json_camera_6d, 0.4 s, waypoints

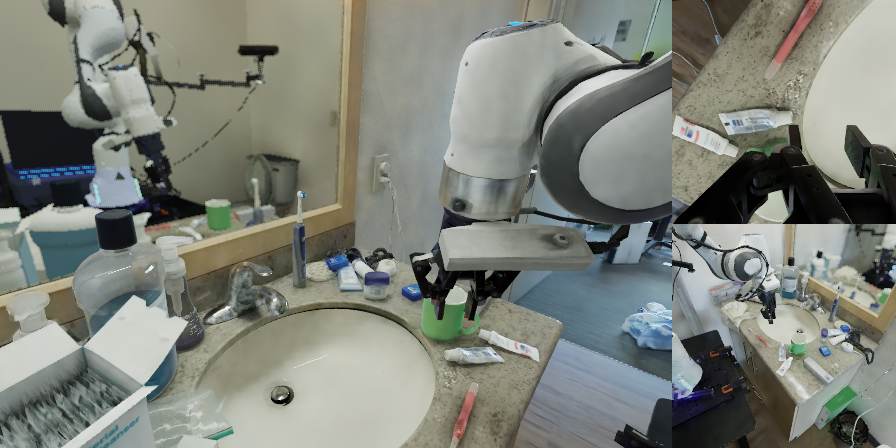R 166 121 485, 2 86 50, -100 1 3, 39. Camera 409, 4 -94 -33
{"arm": {"position": [0.166, 0.121, 0.485], "rotation": [-0.021, 0.503, -0.864, -1.000, 0.010, 0.029], "gripper": 0.039}}

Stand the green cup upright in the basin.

{"arm": {"position": [0.166, 0.101, 0.542], "rotation": [0.348, 0.383, -0.856, -0.937, 0.135, -0.321], "gripper": 0.039}}
